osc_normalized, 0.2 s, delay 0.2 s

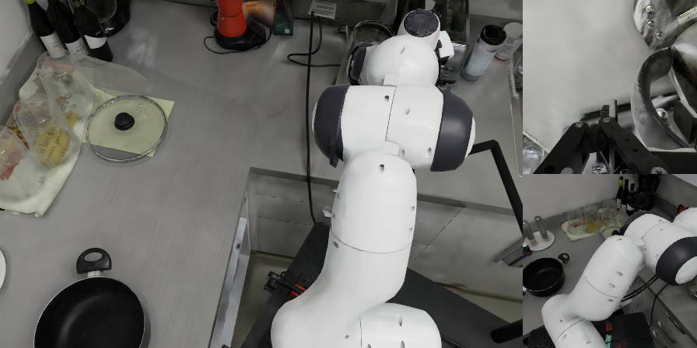R 738 150 184, 39 -2 -92, 4 100 0, 56. Camera -174 62 1142, 42 25 -87, 52 -85 0

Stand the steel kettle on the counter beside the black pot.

[0.041, -0.003, -0.082, 0.005, -0.005, -0.003, -0.29]
